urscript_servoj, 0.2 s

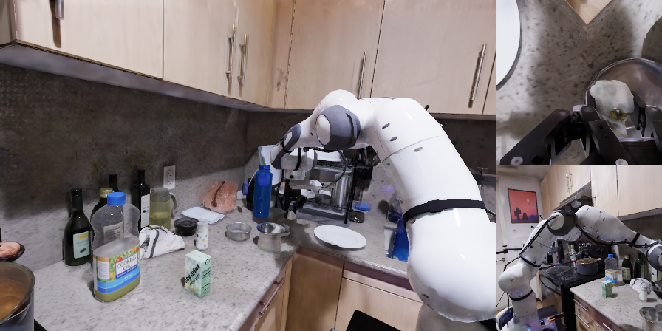R joints -24 36 -23 -88 16 122 -15, 522 -470 96, 0 0 -100, 60 80 0, 38. Camera 96 488 470, 57 -81 -16, -81 -58 7
servoj([-0.4156, 0.6325, -0.3996, -1.5405, 0.2815, 2.1286, -0.2690])
rq_move(147)

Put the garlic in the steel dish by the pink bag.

servoj([-0.4063, 0.7006, -0.3683, -1.4542, 0.2823, 2.1147, -0.2670])
rq_move(255)
